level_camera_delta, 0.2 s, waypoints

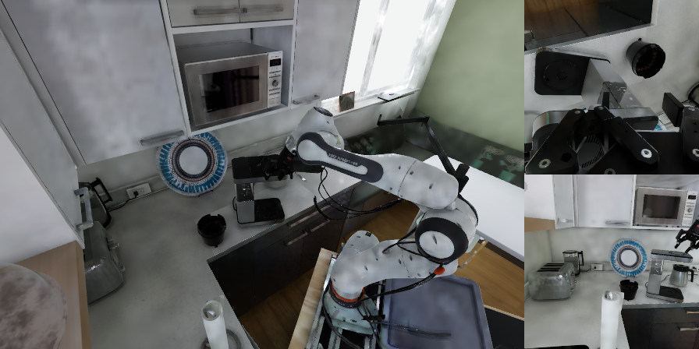R 45 621 808, -45 88 10, -82 -38 -42, 64. Camera 1208, 0 60 80, 100 0 0

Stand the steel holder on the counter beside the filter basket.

R487498457502490484499
